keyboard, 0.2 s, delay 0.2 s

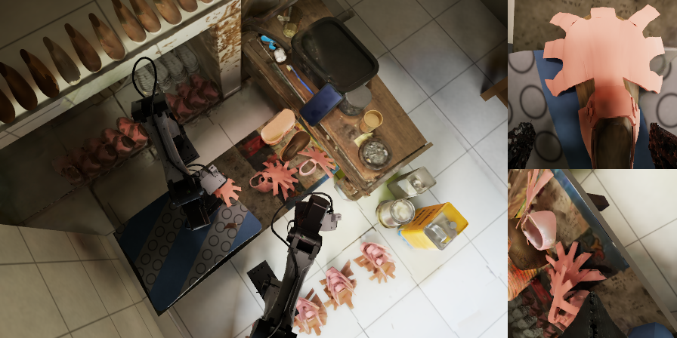R 168 1149 138, 12 88 46, -3 47 -88, 0. L -151 1180 186, 18 97 15, 73 -3 -69, 86. Camera 1311, 0 97 23, 100 0 0

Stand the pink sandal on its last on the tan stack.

L> f6 w1
